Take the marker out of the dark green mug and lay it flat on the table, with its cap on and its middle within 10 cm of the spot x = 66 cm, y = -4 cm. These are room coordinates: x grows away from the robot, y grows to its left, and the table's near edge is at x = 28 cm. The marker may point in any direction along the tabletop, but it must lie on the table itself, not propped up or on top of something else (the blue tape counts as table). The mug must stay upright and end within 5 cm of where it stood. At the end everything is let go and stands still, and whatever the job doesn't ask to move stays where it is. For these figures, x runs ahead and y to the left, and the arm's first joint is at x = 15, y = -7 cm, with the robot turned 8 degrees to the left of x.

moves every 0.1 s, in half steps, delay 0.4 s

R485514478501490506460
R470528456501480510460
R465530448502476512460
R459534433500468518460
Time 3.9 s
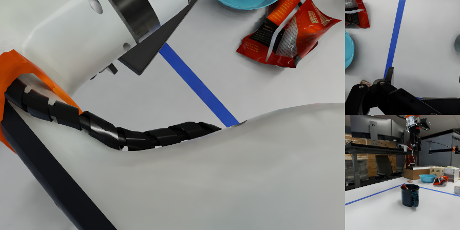C578 R489648306516599494440505420091e542552213

R456534425501462524465
R466524438503468522475
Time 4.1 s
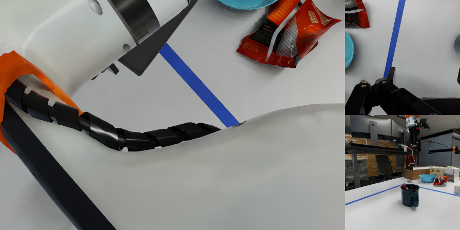C578 R488649305516599494442504419077e542552212

R467526434503464524485
R463528430503458526495
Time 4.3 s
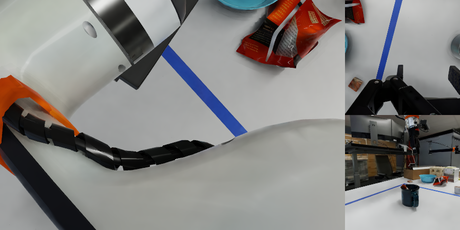C578 R484653300513599495449502414052e544551211

R458534423502452530500
R455538421502450532500
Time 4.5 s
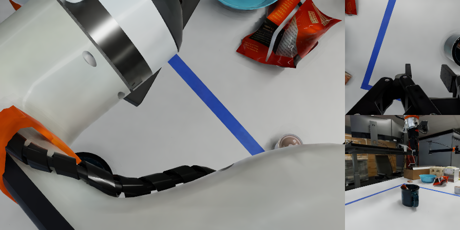C578 R481656296509599496457500410035e546551209

R457542421502448532500
R460542425502448532500
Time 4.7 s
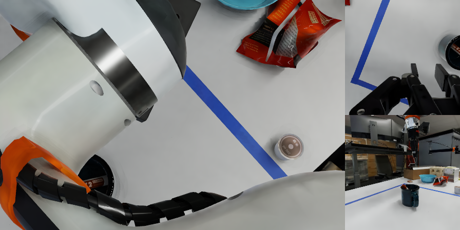C578 R478658292504600496466498406032e548552207

R460544425502448532500
R460546427502448532500
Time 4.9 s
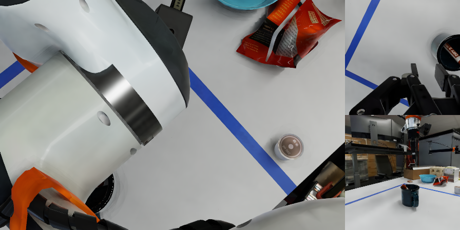C578 R475662287498600497478496403032e551552205

R458552427502450532500
R461552431502454530500
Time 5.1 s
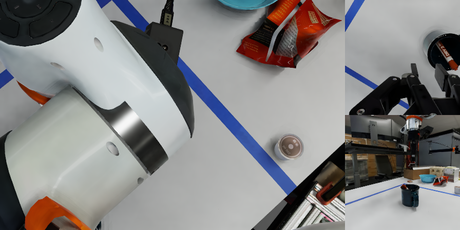C578 R472665283494600496488496401032e552552205

R468542444501462526500
R474536457501470520500
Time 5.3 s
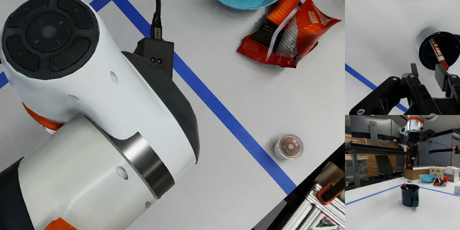C578 R469669278488599495501495400032e554552205

R478530469502478518500
R479528475502482514500
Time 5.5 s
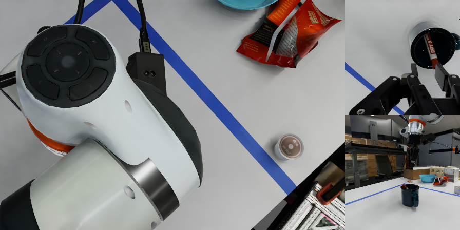C578 R466673273482598494513496401032e556553206

R481528480502486512500
R484526484501488510500
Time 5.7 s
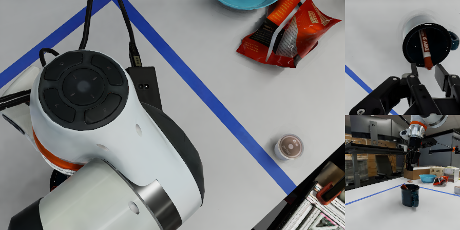C578 R464677268478597492522497403032e557553208

R487522490501490508500
R487520492501492508500
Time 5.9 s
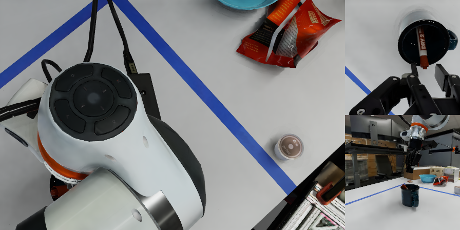C578 R463679266476597491526498404032e557553209

R487518494501492508500
R487518494503492508500
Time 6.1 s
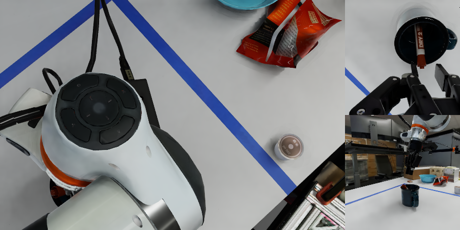C578 R463680265474596490528498404032e556553210

R489516493503494506500
R492512497503496506500
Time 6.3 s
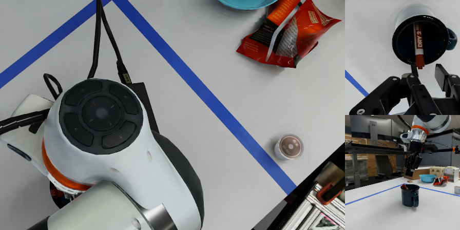C578 R462682264474596490530498405032e555553211

R492506499
R494504503
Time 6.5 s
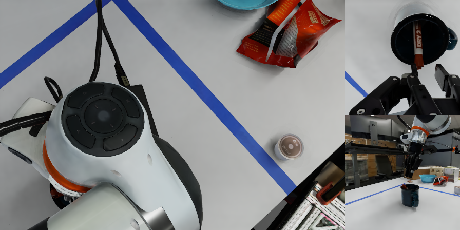C578 R461683263473596489532498405032e554553212

R494502503
R494500503
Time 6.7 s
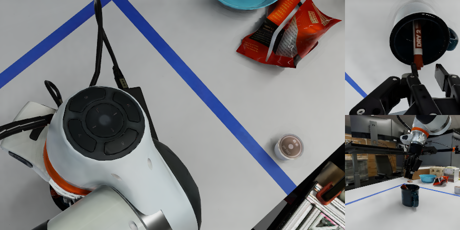C578 R461684262473596489533499405032e554552212

R494500503
R496500503
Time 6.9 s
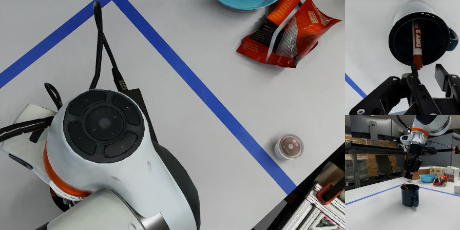C578 R461685262472596489533499406032e554552212

R496502501
R498502500
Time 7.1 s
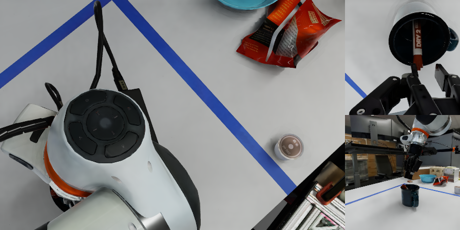C578 R461684262472595489533499406032e554552213

hold
hold
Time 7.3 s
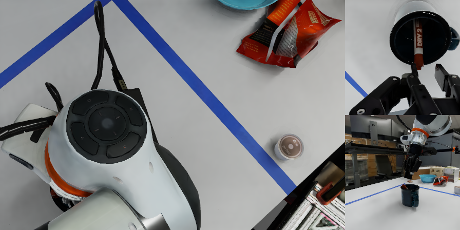C578 R461684263471595490533500406032e554553213

hold
hold
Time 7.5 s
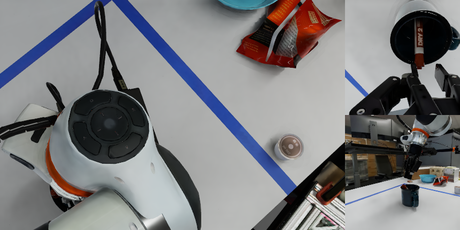C578 R460685263471595490533500406032e554553213

R502524502
R504548503500498500500
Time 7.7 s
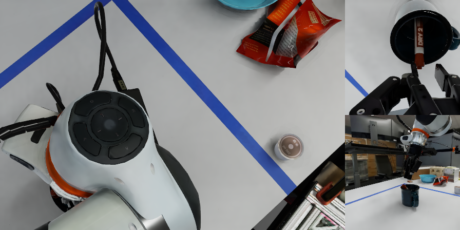C578 R460685263470595490533500406032e554552213

R507574505
R507588507
R505582507
R501572510501498494500
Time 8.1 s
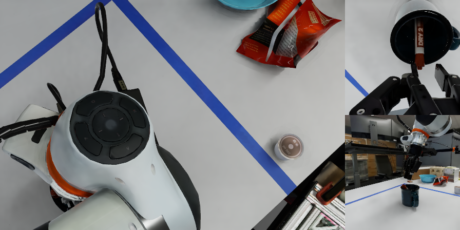C578 R460686263469595490533500406032e552552215

R497554510503498494500
R490542513
